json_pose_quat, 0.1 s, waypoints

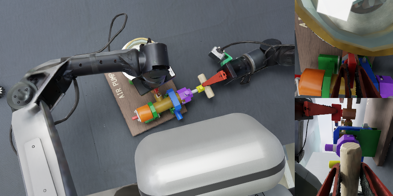R 321 -151 81, -19 98 1, 5 2 -100, 20. L 354 4 121, 0 -1 -100, 25 -97 1, 7. Camera 166 75 1037, 17 -5 -98, -26 -96 0
{"right": {"position": [0.321, -0.151, 0.081], "rotation": [0.709, -0.698, -0.087, 0.048], "gripper": 0.020}, "left": {"position": [0.354, 0.004, 0.121], "rotation": [0.006, 0.992, 0.125, 0.000], "gripper": 0.007}}

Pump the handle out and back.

{"right": {"position": [0.326, -0.176, 0.081], "rotation": [0.704, -0.704, -0.086, 0.042], "gripper": 0.000}, "left": {"position": [0.353, 0.004, 0.120], "rotation": [0.006, 0.993, 0.119, 0.000], "gripper": 0.000}}
